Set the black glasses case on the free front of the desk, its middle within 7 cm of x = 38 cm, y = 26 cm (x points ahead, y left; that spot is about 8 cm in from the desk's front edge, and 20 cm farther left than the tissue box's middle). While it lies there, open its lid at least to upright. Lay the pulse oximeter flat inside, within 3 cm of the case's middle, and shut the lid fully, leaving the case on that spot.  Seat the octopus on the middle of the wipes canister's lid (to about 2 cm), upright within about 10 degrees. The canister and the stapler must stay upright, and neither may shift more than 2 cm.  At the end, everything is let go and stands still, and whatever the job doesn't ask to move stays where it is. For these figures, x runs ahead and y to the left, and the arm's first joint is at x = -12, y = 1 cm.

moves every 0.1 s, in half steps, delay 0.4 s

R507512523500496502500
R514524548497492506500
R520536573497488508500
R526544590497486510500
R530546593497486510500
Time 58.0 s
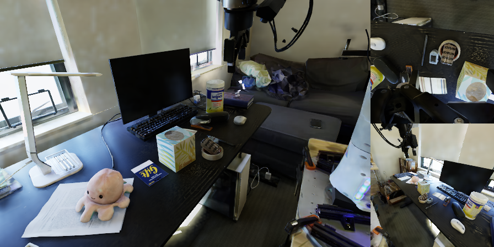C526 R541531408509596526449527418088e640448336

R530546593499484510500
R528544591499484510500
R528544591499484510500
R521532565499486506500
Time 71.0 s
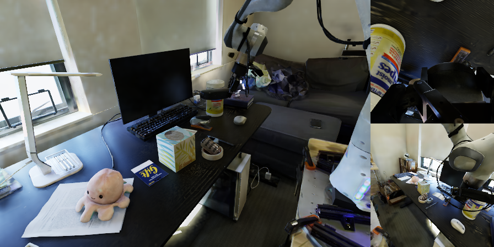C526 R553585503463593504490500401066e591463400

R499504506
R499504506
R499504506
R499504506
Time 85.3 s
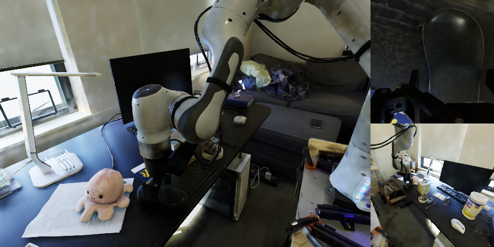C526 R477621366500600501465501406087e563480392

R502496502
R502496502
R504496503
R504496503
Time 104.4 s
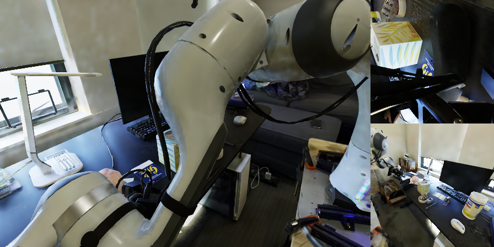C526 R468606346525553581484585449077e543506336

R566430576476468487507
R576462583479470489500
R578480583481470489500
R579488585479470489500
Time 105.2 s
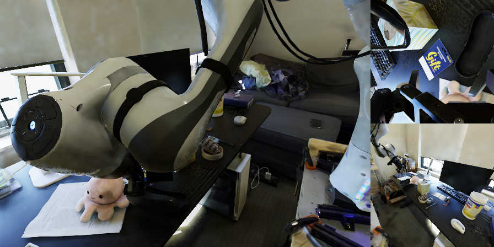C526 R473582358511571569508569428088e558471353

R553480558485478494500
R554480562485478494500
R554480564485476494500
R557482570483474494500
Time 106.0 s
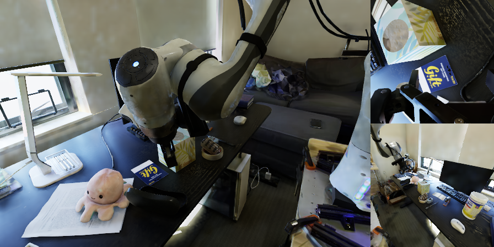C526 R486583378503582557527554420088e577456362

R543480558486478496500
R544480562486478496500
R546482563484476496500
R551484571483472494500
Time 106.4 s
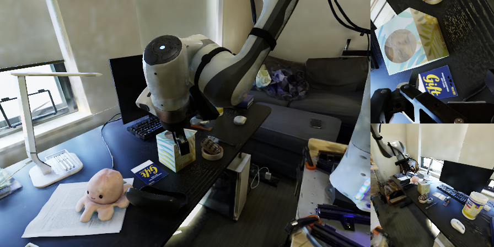C526 R492583388500587550536546419088e584452364

R541484558488478496500
R540486562488476496500
R540488562486474496500
R545490571482472496500
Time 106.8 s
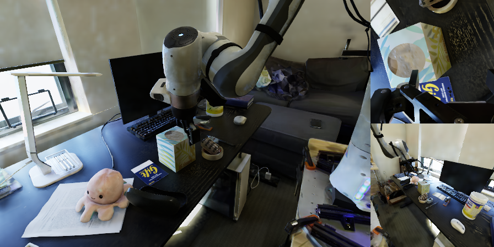C526 R499583398498591541544538419088e591449365

R537488557486478496500
R536490561486478496500
R536494561486474496500
R539496570484472496500
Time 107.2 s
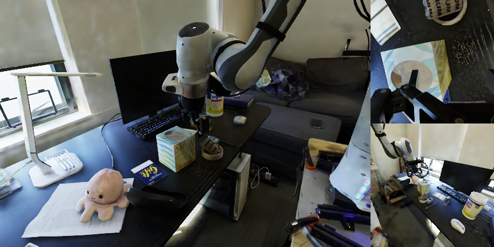C526 R505583408497594533553530420088e595448366

R544498579482470496500
R545500583482470496500
R536502574484472496500
R532508573482472496500
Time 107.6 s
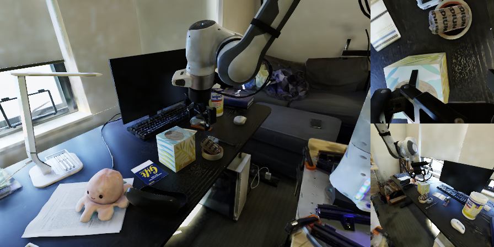C526 R511584418497597524560521423088e597447369

R528516574480470495500
R520518561483474494500
R520530563479472491500
R520542561477470491500
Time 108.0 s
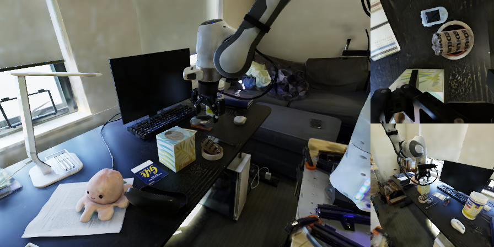C526 R519584430497599515569513428088e599448372

R508534545481476493500
R504546543487484494500
R503554539492488497500
R502562531494490497500
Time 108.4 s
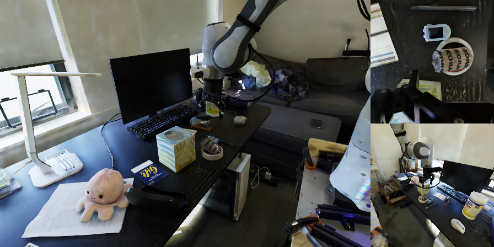C526 R525587439498600507576506436088e598449377

R500566530496492497500
R494550527500492500500
R491546525500492500500
R489540523502492500500
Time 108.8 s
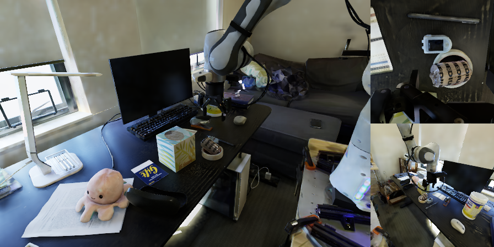C526 R528594445500600501580501439088e595453385

R489534521502492500500
R489532519502492500500
R490528517502492500500
R490524517502492500500
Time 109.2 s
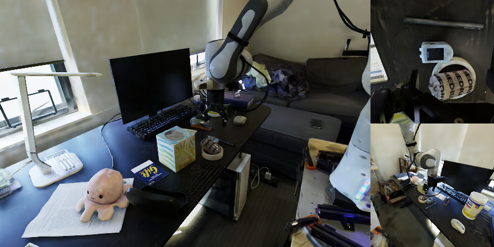C526 R529602447500600499579499439088e592456390

R490522517502492500500
R490520517502492500500
R490522517502492500500
R490520515502492500500
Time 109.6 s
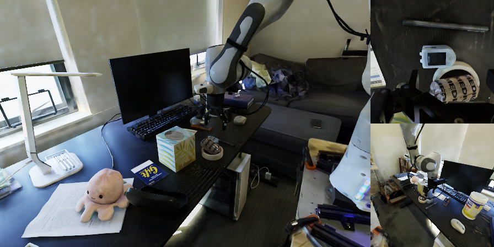C526 R530607447500600499580499440088e591458393

R490514515502492498500
R488510515502492498500
R488504513504492501500
R488504513504492501500
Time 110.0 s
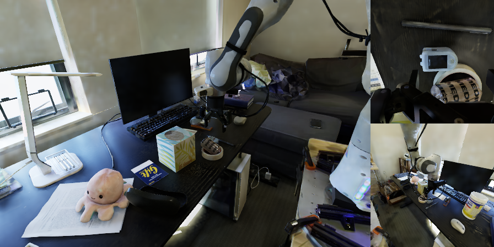C526 R530609448500600499580499440088e590460395

R490502511502494500500
R491502509502494498500
R491502509502494498500
R493504505
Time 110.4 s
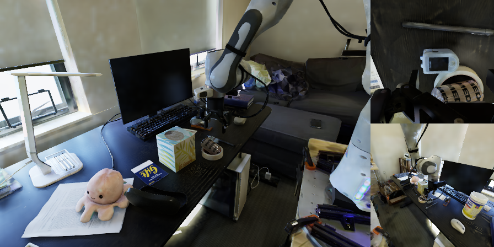C526 R530610448500600499580499440088e589461396

R496502501
hold
hold
hold
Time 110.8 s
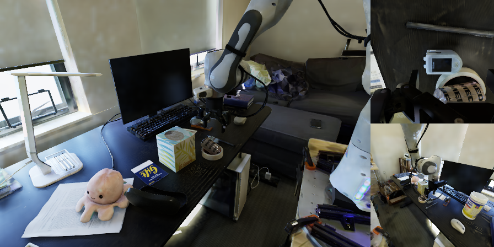C526 R529610450500600500581500442088e589461396

hold
hold
hold
R500518498
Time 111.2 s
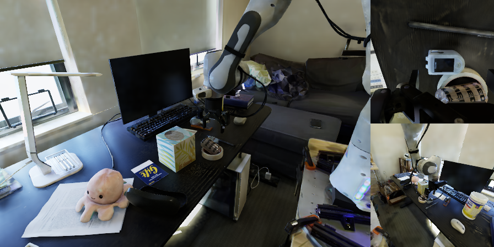C526 R528611450500600500582500443088e588462397

R496536497
R496536499
R492544501
R489544505
R489538505
R491534505501504504500
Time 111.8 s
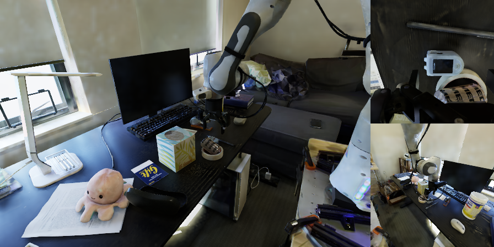C526 R529613449501600500582499443088e588462397

R491530505501506504500
R492526503502506502500
R492524503
R492522503
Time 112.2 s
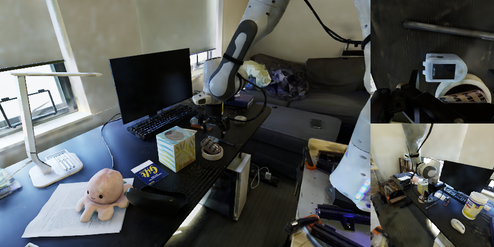C526 R529618449502600499583498444088e585466400

R492524503
R492522503502504502500
R492518503501504504500
R492512503503504505500
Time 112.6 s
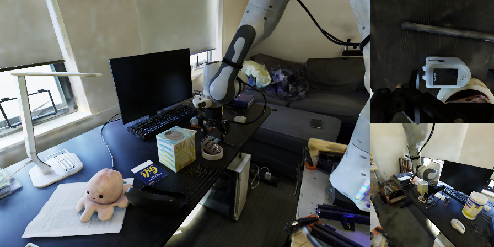C526 R529621449502600499583498444088e584468402

R494506503504504503500
R494504503
R494502501502506502500
R494502501502506502500
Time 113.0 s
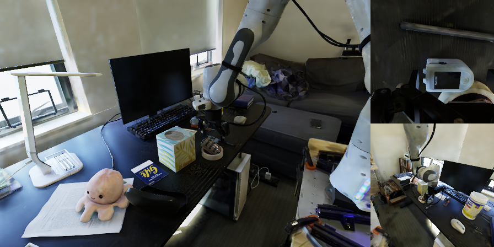C526 R528624449501600499583498444088e583469403

R496502499
R496502499
hold
hold
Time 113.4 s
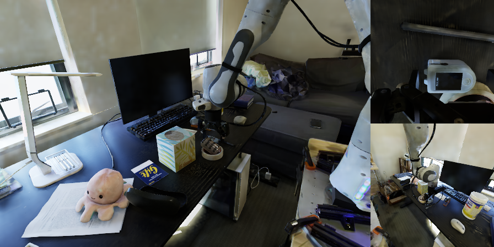C526 R528624450501600500582499443088e583470403

hold
hold
hold
R500500498500500500460
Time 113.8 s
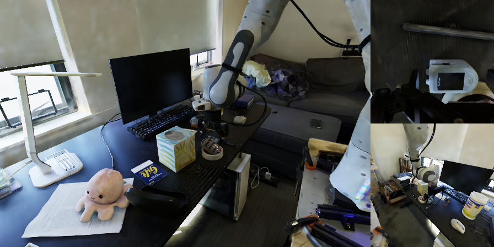C526 R527625450500600500581500442088e582470403

R500500498500500500460
R500500498500500500460
R500500498500500500460
R500500498500500500460
R500500498500500500460
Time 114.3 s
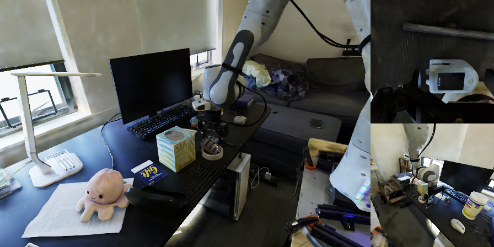C526 R527625450500600500581500442079e582470403

R500500498500500500460
R500500498500500500460
hold
hold
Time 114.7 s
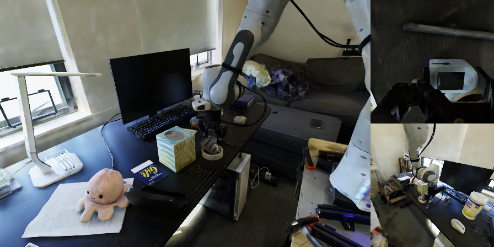C526 R527625450500600500581500442060e582470403

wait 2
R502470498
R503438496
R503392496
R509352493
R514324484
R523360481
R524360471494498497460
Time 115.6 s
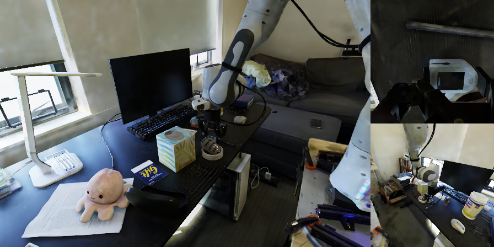C526 R526622450500600501582501442060e583468402

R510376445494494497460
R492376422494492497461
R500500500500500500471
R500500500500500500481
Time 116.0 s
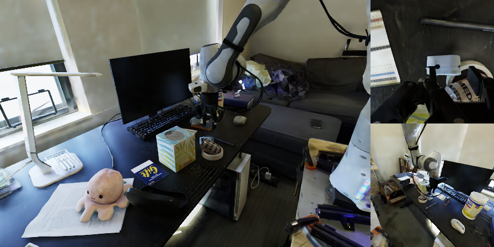C526 R524603451499600503581502441043e590459393

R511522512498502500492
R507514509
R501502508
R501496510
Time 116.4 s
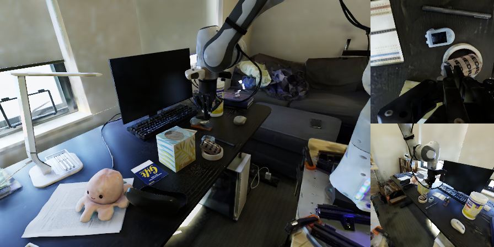C526 R521590446499600503582503442004e594453385

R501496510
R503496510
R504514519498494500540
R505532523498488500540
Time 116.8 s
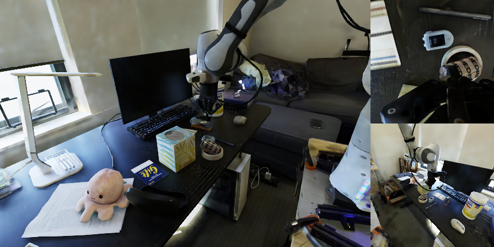C526 R522593446499600503581502442000e593454386

R504550527496482499540
R502562531496478499540
R500568532496476499540
R500570532496476499540
R498566526496480499540
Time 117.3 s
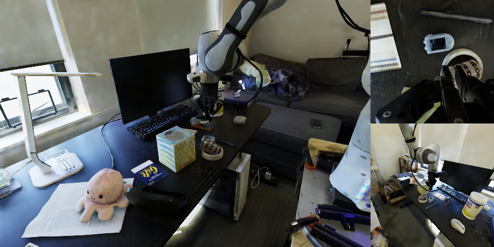C526 R523595447499600503582502443018e593455388

R497564522496484499536
R496560516498488500526
R496560514500490500517
R497558510500492500507
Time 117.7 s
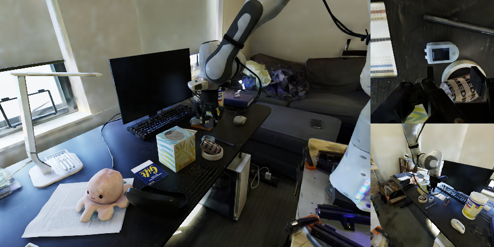C526 R524603451500600501587501450056e591459395

R497558508
R497556506
R495550503
R495540503
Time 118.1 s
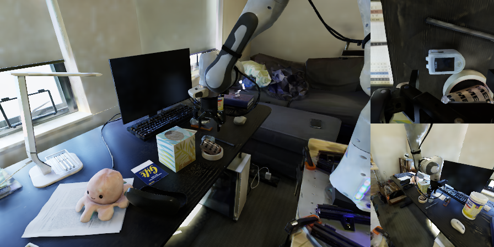C526 R524612453500600500589500454088e588464400

R494532503
R494526503
R495524503
R495522503
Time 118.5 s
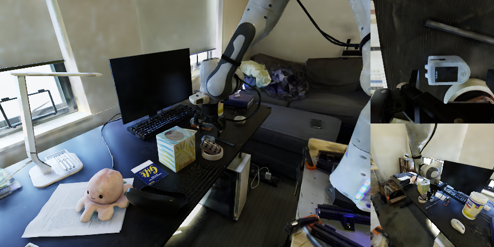C526 R524619453499600499589500455087e586469404

R498522502
R498524502
R498522502
R498516502
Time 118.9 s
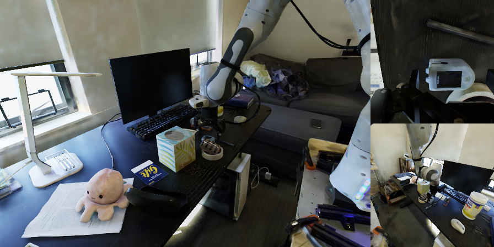C526 R524623453499600499589500455087e585471406

R498512502
R498506502
R498506502
R498504502
